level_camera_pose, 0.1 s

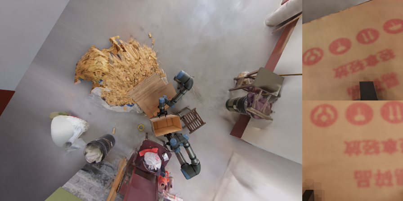R 173 1382 -198, 11 51 -86, 98 10 18, 88. L 216 1379 -404, -34 80 50, -92 -40 1, 0. Camera 1701, 0 100 4, 100 0 0
R543846200511551414598510518088 L554845149466580550408460501000

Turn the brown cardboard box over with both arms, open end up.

R544848199515550415598506521088 L556847148467581549407463498000
